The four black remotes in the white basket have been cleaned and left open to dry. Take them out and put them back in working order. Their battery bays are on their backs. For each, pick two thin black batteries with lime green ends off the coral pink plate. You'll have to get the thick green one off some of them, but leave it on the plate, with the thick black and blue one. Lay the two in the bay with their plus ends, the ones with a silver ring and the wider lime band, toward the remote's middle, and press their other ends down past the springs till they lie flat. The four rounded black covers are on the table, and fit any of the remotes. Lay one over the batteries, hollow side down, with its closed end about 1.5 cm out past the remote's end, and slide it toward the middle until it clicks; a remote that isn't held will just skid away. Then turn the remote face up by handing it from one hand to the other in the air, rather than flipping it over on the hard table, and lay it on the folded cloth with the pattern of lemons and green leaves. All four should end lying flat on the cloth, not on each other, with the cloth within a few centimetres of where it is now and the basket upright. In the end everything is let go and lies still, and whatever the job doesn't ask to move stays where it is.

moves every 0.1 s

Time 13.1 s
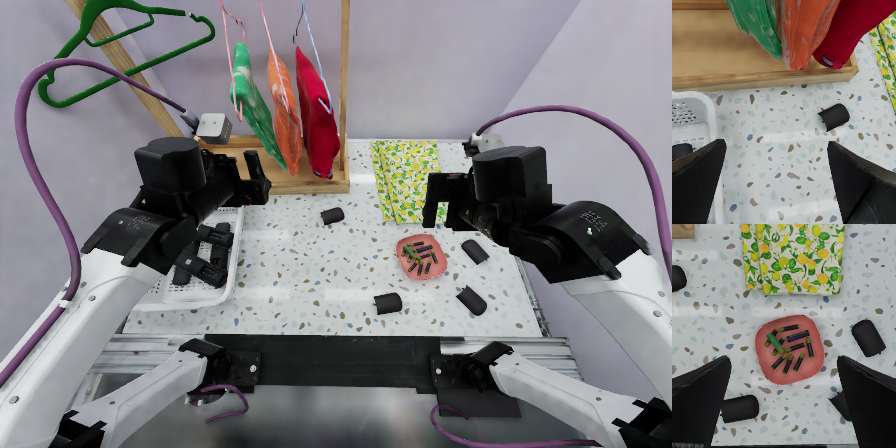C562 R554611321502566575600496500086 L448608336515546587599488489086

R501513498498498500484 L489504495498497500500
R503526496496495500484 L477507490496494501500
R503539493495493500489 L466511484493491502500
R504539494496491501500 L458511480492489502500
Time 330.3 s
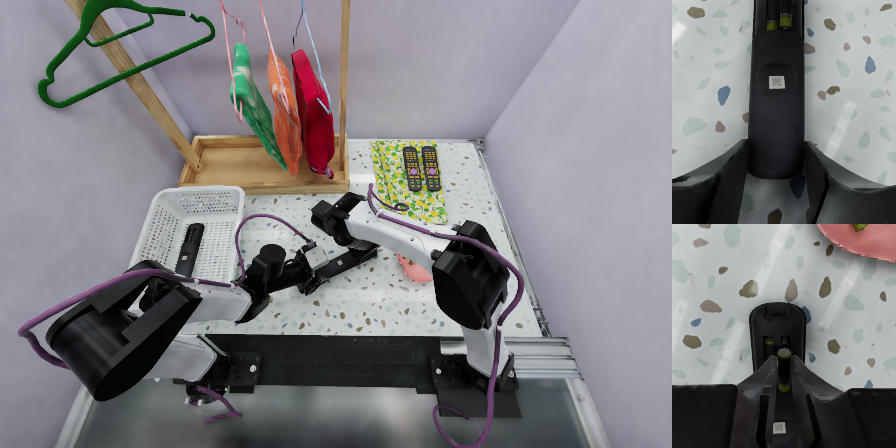C562 R519668319550583525544500410009 L489673306580545540546497411046

R488514495496500502514
R488513496496500502507
R489513496496500502506
R489513496497500502500
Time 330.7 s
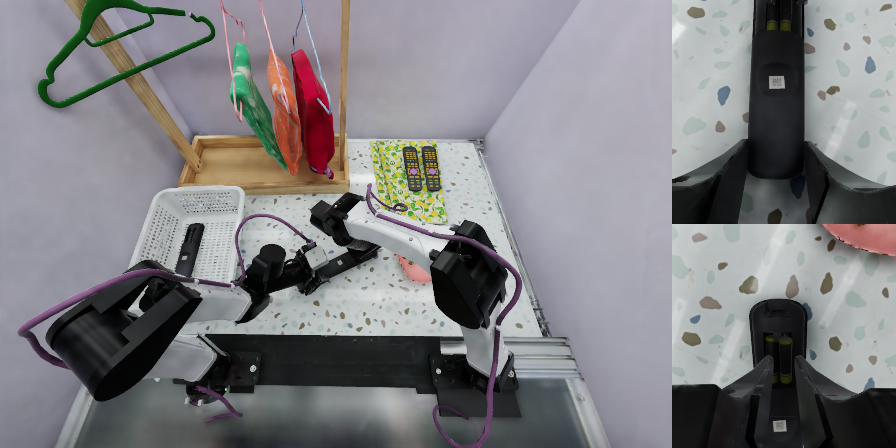C562 R518668319549584524544500410017 L489673306580545540546497411046

R491512496497500502500
R493507497
R494504499
R498495501500500499500
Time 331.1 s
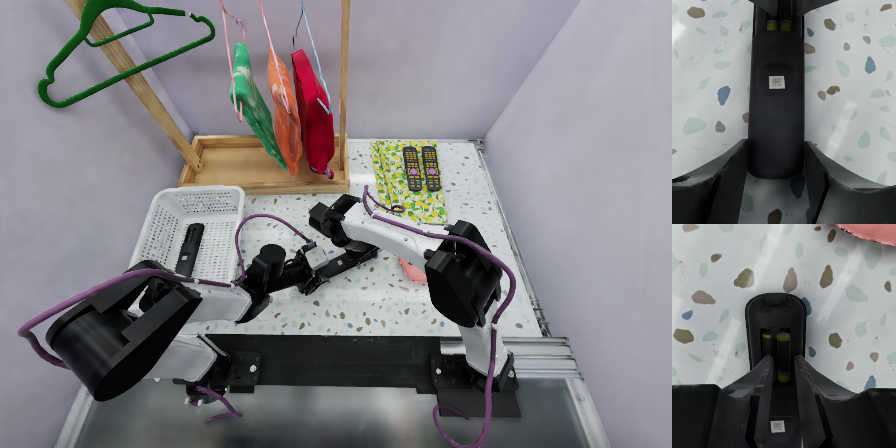C562 R517670318549584523544498410017 L489673306580545540546497411046

R502485503501500497500
R504482503501500497500
R510479502501500496500
R518484502500500495500
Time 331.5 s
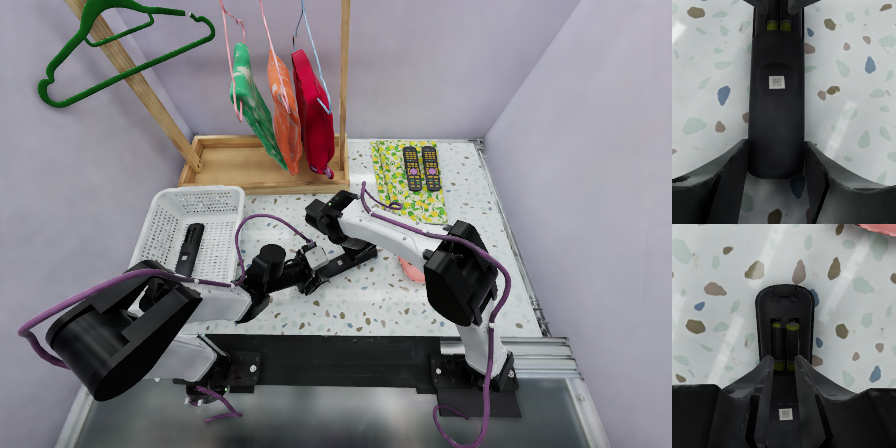C562 R515668319548584523544499410017 L489673306580545540546497411046

R521487504501500495500
R521488507501500496500
R522489507501500496500
R521490507503500498490
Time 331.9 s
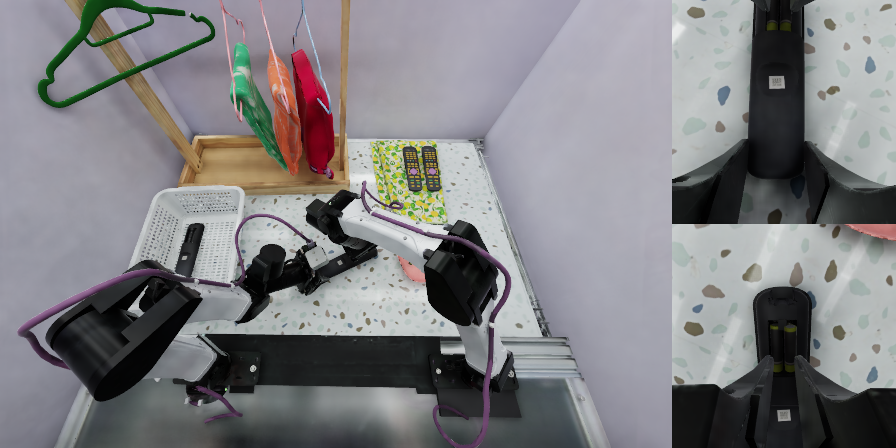C562 R516668319549584522544498410015 L489673306580545540546497411046

R519492507505500500490
R517494506504499499494
R514492506504498499500
R513492507503498498500
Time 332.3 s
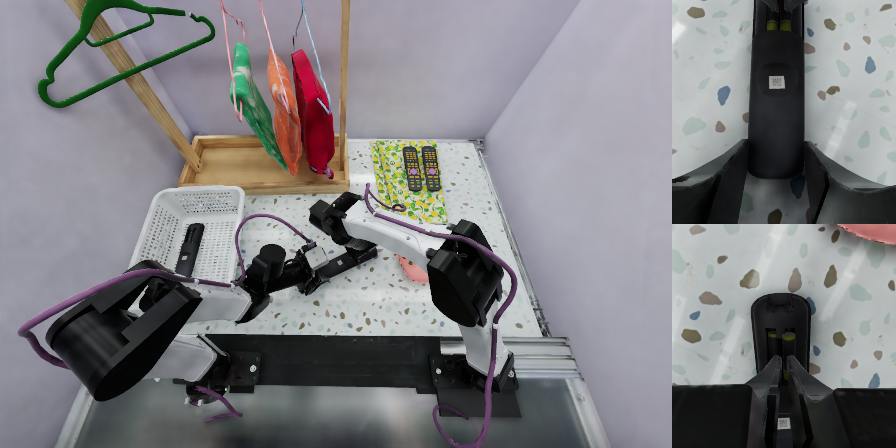C562 R517669319548585523543500410004 L489673306580545540546497411046

R515492506502498497500
R515491505502499497500
R515491505502499497500
R515491505502499497500
R515491505502499497500
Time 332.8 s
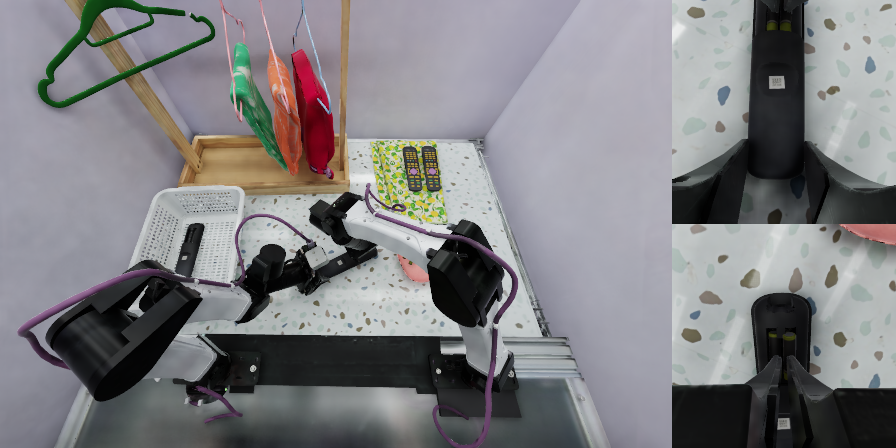C562 R517669319548585523544500410004 L489673306580545540546497411046

R515491505502499497500
R512492505502499497500
R506493504502499498500
R501495501
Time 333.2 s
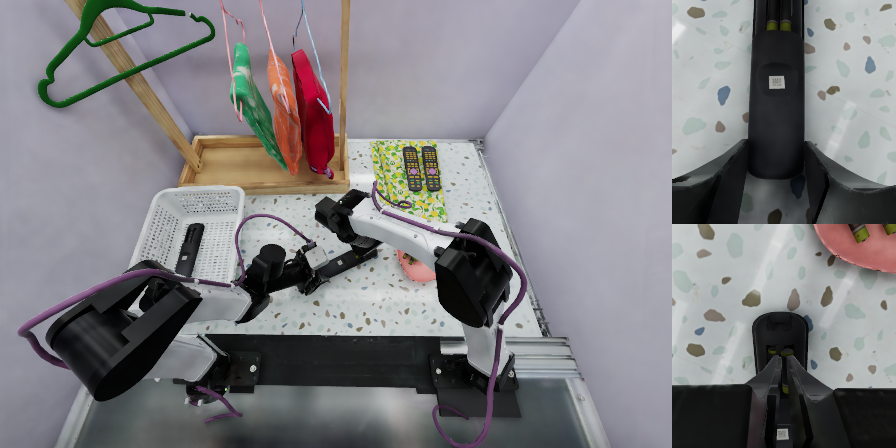C562 R521667321550583525544500410004 L489673306580545540546497411046

R500498499
R499499498
R499499498
R499499498
hold
R500500498501500501500
R500500497502500502500
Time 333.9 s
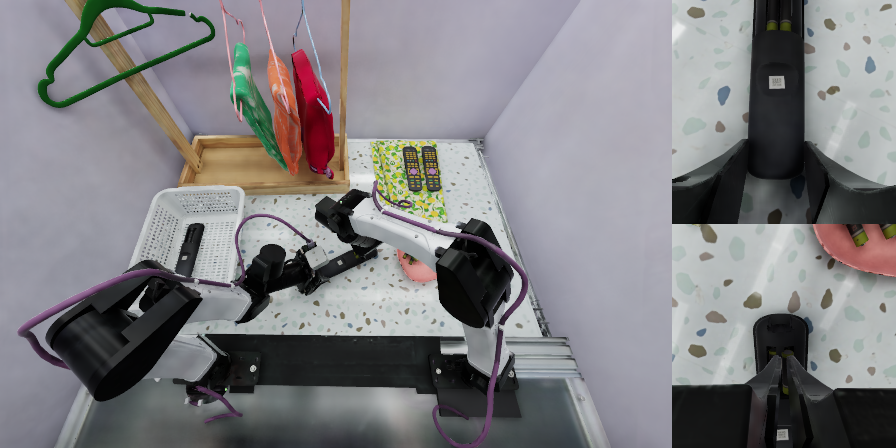C562 R522667321550583525544500410004 L489673306580545540546497411046

R500501498
R497501501502501503500
R494503503502501503500
R495504503
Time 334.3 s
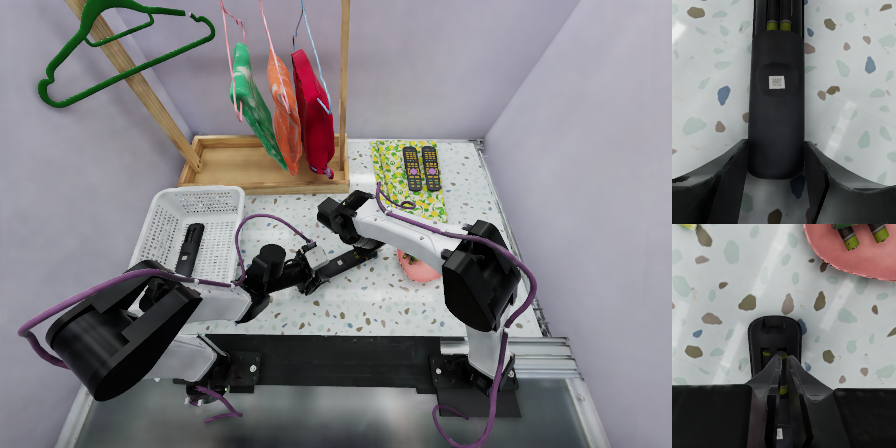C562 R522666320550583526544501410004 L489673306580545540546497411046

R495504502
R496504502
R497503501
R498503500
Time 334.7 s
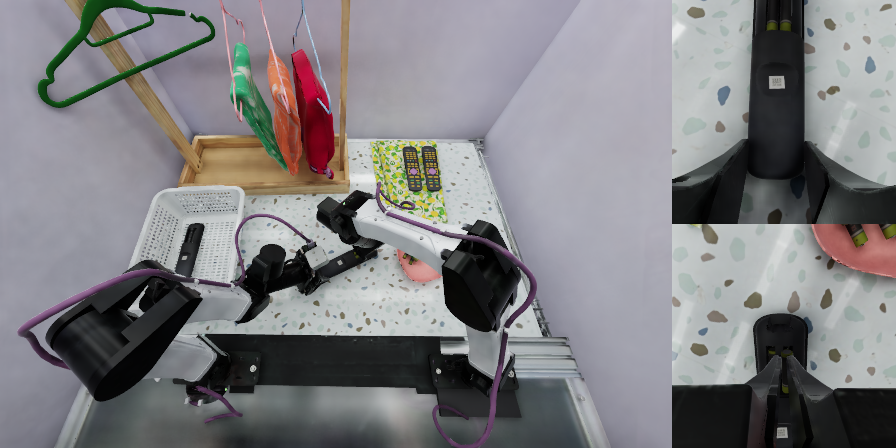C562 R522666321548583527544503410004 L489673306580545540546497411046

R499502499
R500502498
R500502498
R500502498
R499502499
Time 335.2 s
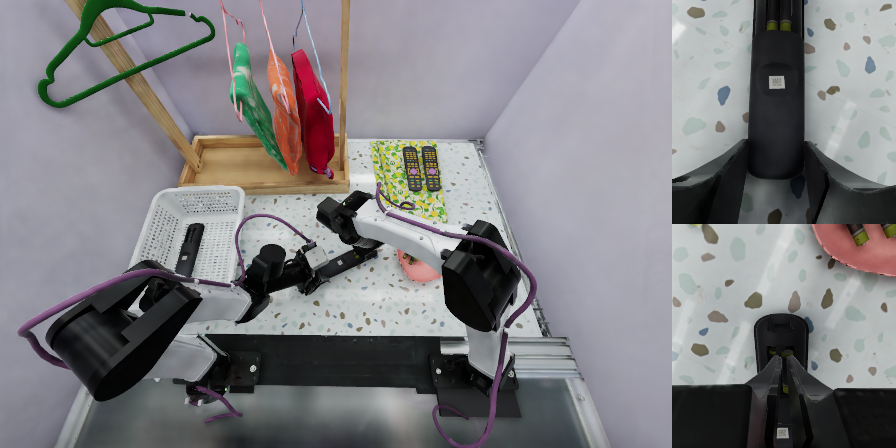C562 R522666321548583527544504410004 L489673306580545540546497411046

R499502499
R500502499
R500502499
R500502499
R500501499
R500504498499500499500
R501506498498499498500
R501508498498499498500
R501510497497499497500
R501513497497500497500
R501515496496500497500
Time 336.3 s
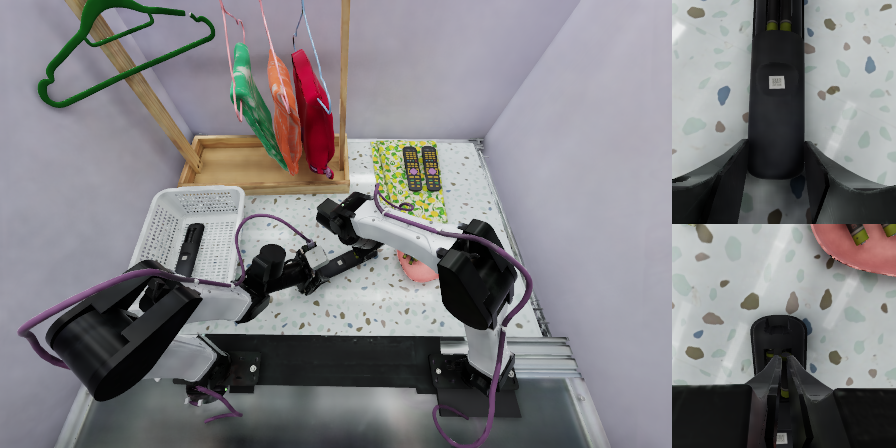C562 R522668321549583526544502410004 L489673306580545540546497411046

R499521492494500499500
R498528489492501500500
R496537485489501501500
R495544482487502501500
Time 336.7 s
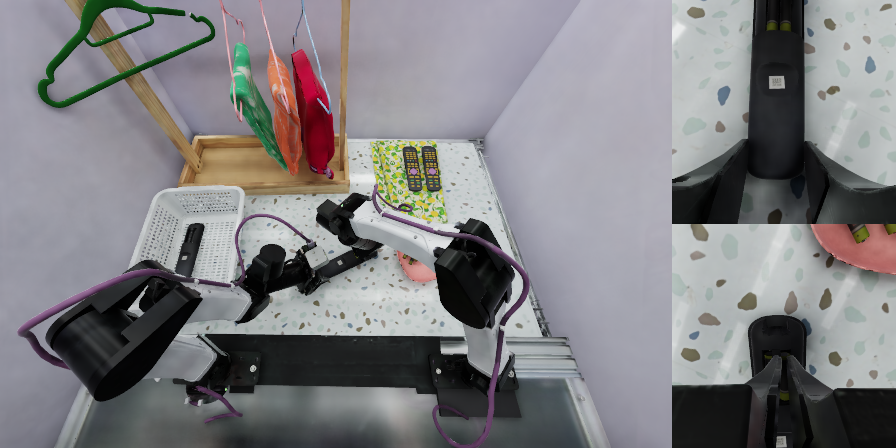C562 R522670320550583525543501410004 L489673306580545540546497411046

R496542483488502501500
R496538484489501501500
R496538484489501501500
R496538484489501501500
R496538484489501501500
R497538484489501501500
R500518492495500499500
R503498501500499498500
R499488503500499498523
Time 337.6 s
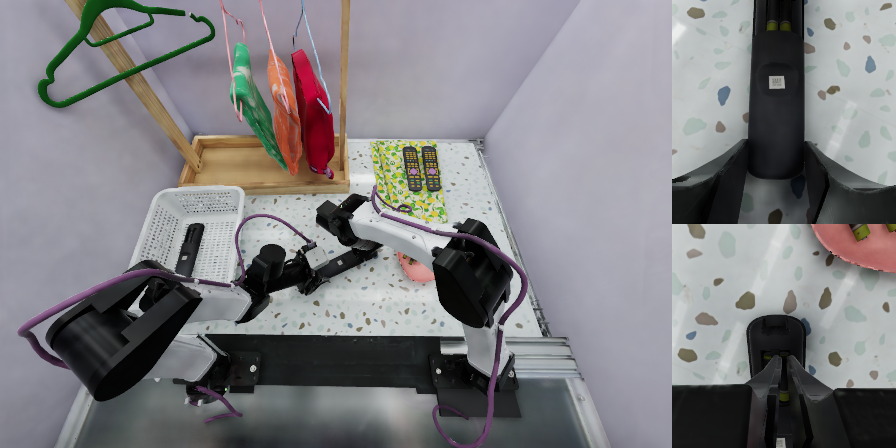C562 R522670320550583524544500410007 L489673306580545540546497411046

R495478504499499498523
R494479505500499499517
R495484504
R501495498499499497500
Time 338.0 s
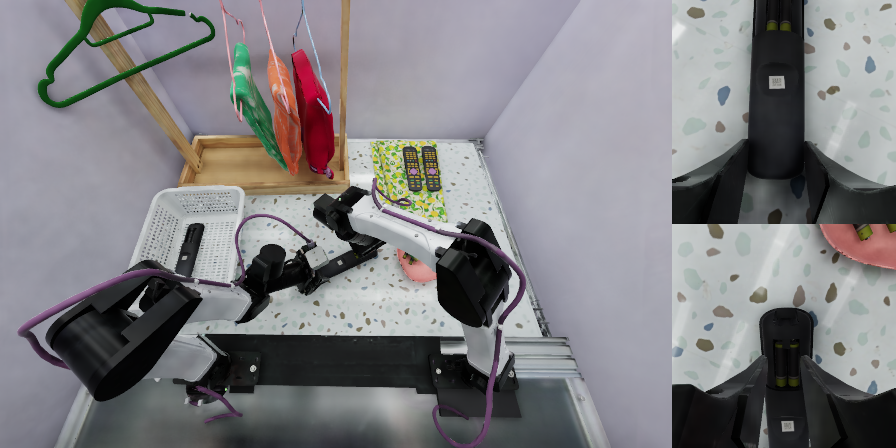C562 R520665321549583525544501410026 L489673306580545540546497411046

R502497498499499497500
R500497499
R500498500
R499498501
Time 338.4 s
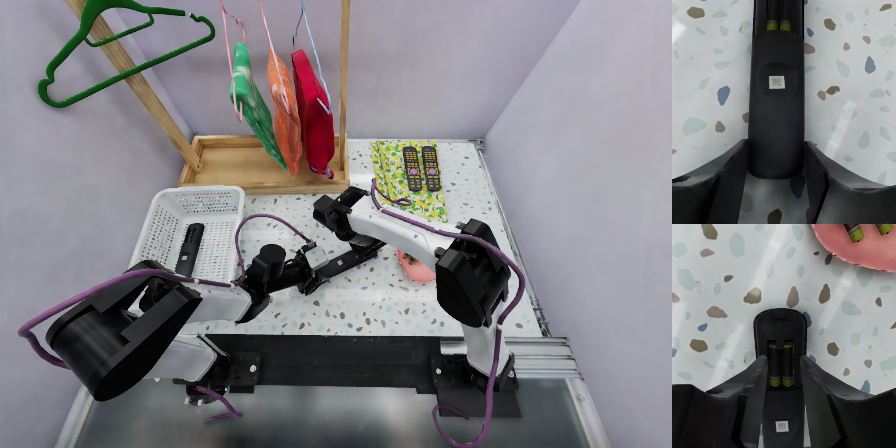C562 R520665320550583524544499410026 L489673306580545540546497411046

R499498502
R500498502
R501499502
R501499502
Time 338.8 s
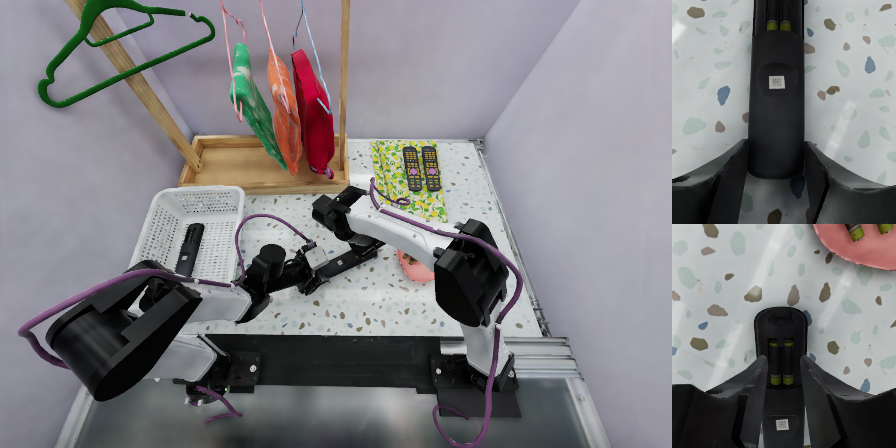C562 R520665321551583524544499410026 L489673306580545540546497411046

R500499502
R500499502
hold
hold
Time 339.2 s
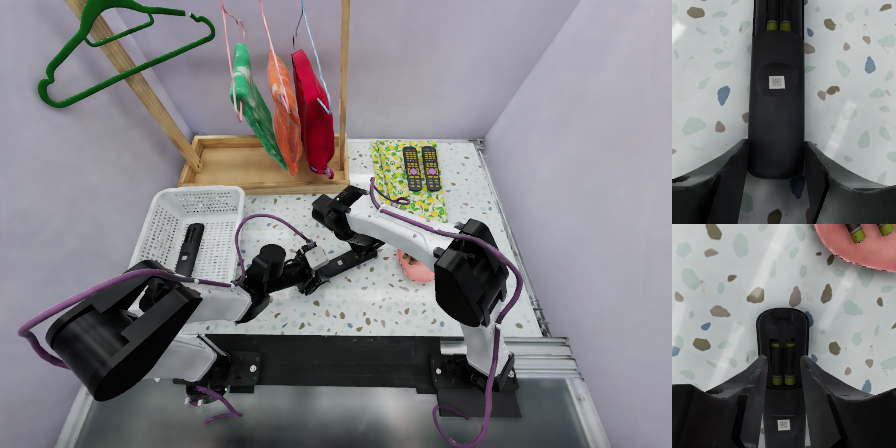C562 R520665321551583525544499410026 L489673306580545540546497411046

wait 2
R500489500500499501500
R501478500501497501500
R502474501503489502500
R504472501505482503500
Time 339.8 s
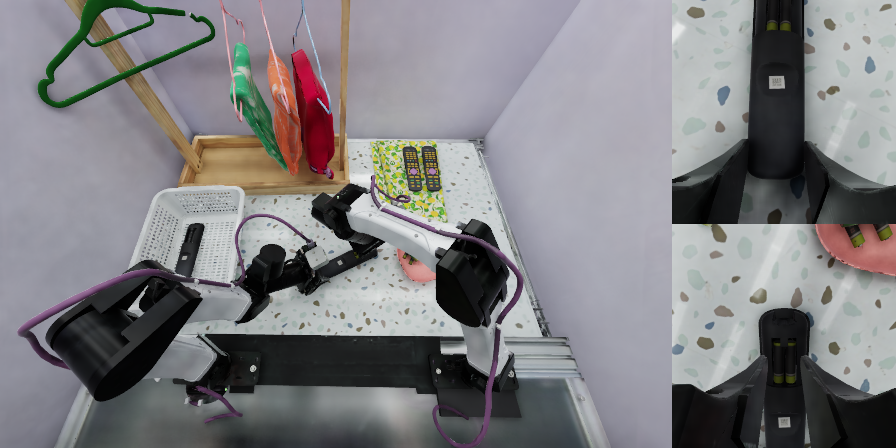C562 R520662321550582527547500412026 L489673306580545540546497411046

R506470501507475504500 L499490497500503500490
R505471502509472505500 L499480494500505500490
R502475507510471506500 L495476480500512500490
R500480510510470505500 L493473471502518499490
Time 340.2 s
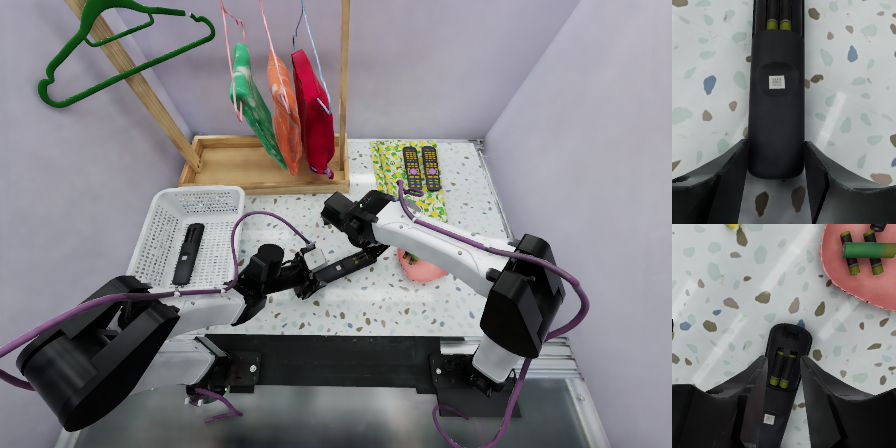C562 R524655320540582542565506425026 L487671301581549533542493409046

R497486511508476504500 L496475477505516497490
R495494514509477504540 L495480471506519497490
R493500516509476505540 L494486465506521497490
R495503514508480504529 L495487471506519497490
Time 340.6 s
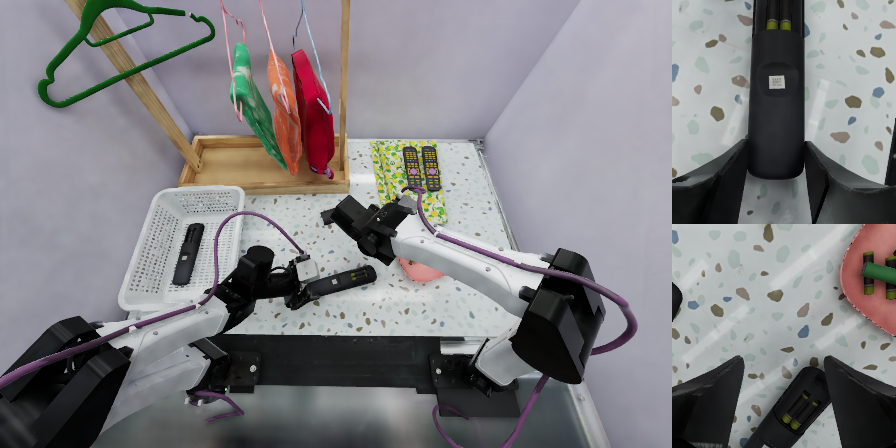C562 R524655320529580552580509441065 L484668291584550520528490404046

R490500516509478506500 L496494472508521495490
R485497521511476508500 L497504472508523495490
R485499521511473509500 L497513477507522495490
R481498521511471510500 L501516485507521494490
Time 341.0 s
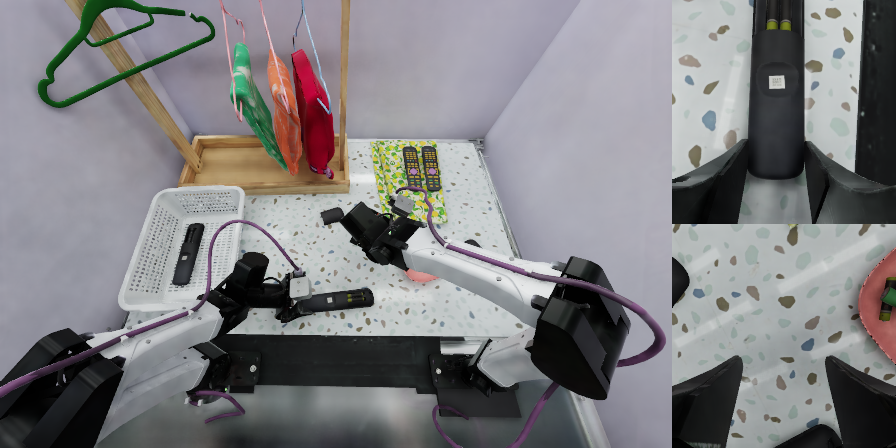C562 R523658323517577561590512459067 L481672283587550504511489401046

R477495523512469511500 L505506496509515493490
R474493523512468511500 L505499500509511494490
R500500500500500500500 L500500500500500500490
R500500500500500500500 L500500500500500500490
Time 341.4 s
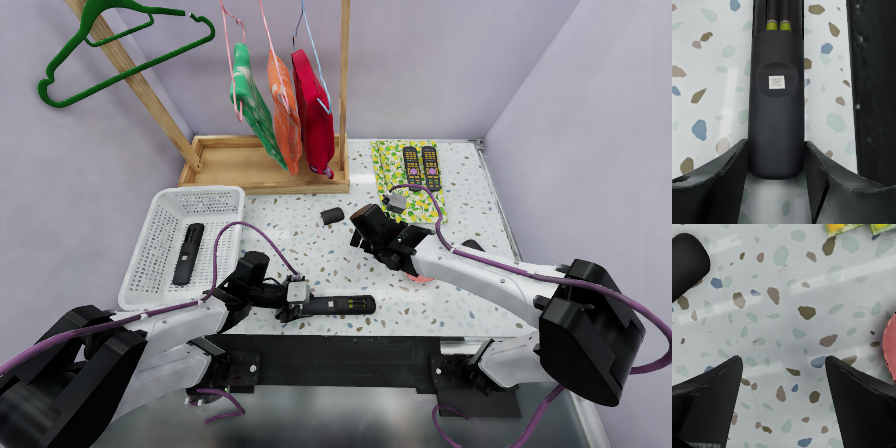C562 R522661325506576565595515474067 L482673282589546499503491400046

R502498499500503500500
R499499502
R498499503
R498499503
R494496506504491503500
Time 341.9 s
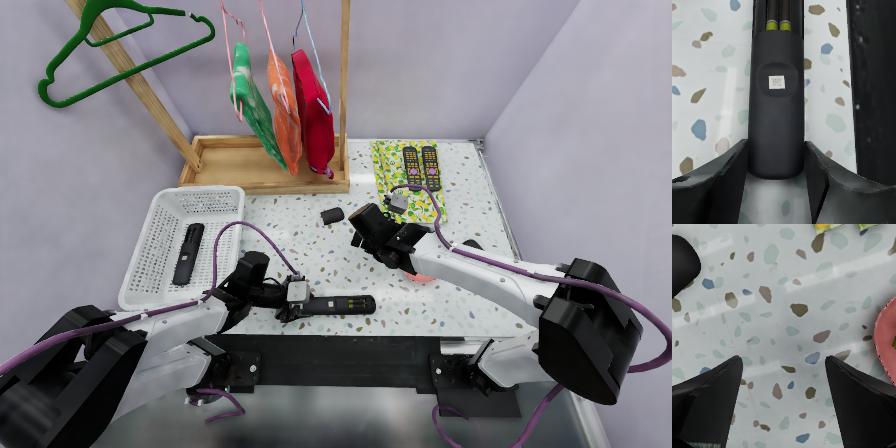C562 R522661325508576564595514472067 L482673282589546499503490401046

R490492510506483505500
R486489513508476507500
R480484515509471509500
R477479519511469511500
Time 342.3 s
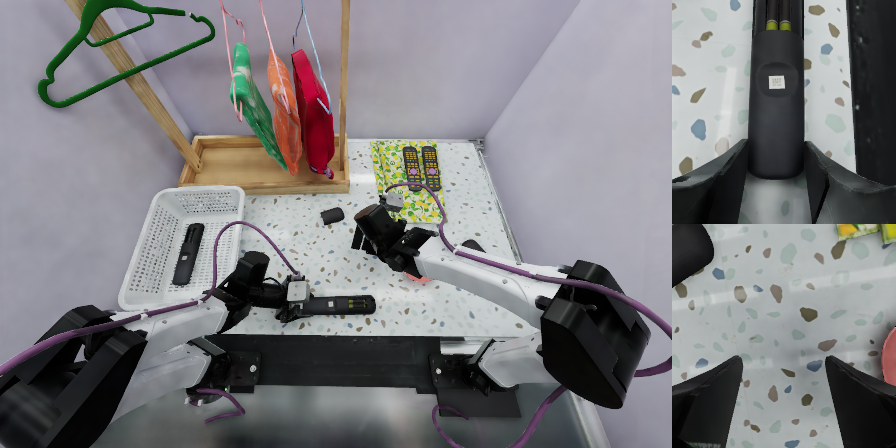C562 R521662326496575566598515489067 L482673282589546499504490401046

R474479521512468511500
R473481519512466511500
R472482519512466511500
R472483518513465511500
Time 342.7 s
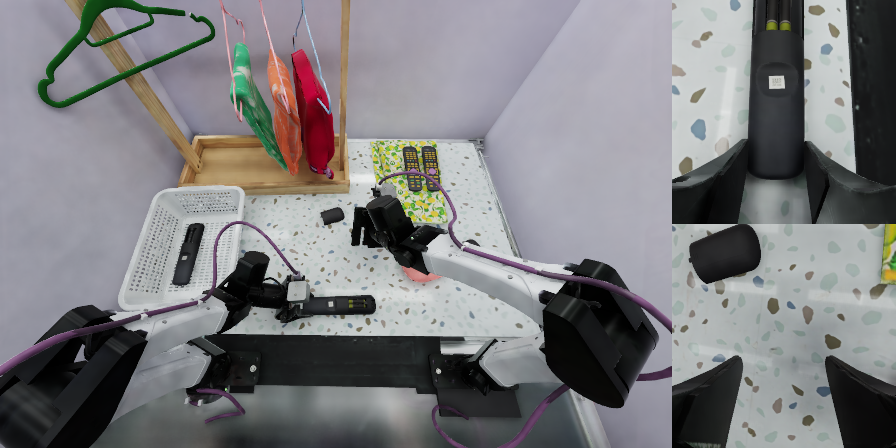C562 R516659331474570566596521516067 L482673282589546499504490401046

R472486517513465511500
R472491516513464510500
R473494514512464510500
R473493514513464510500
